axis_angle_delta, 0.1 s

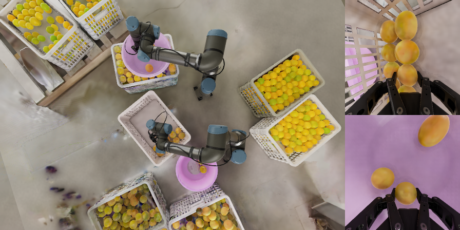R 388 -742 317, -1 -1 -100, 94 34 -1, 60. L 478 -18 38, -18 54 -82, 25 -79 -57, 61. Camera 403 -102 1473, -4 -7 -100, -93 37 1

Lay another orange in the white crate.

right position: 0.0 0.0 0.3; gripper: 2.1
left position: 0.0 0.1 0.0; rotation: 0.59 0.80 -0.15 0.2; gripper: 6.9
